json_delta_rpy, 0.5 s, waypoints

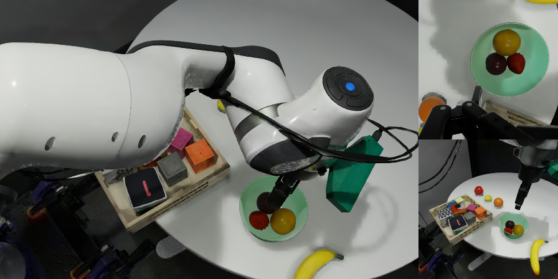R 548 -284 209, -2 7 -100, -97 -25 1, 88. Camera 219 -434 986, 32 37 -87, 75 -66 0

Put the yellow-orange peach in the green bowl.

{"arm": {"position": {"x": -3.2, "y": 3.1, "z": 2.9}, "rotation": {"roll": 0.7, "pitch": -0.1, "yaw": 0.4}}}
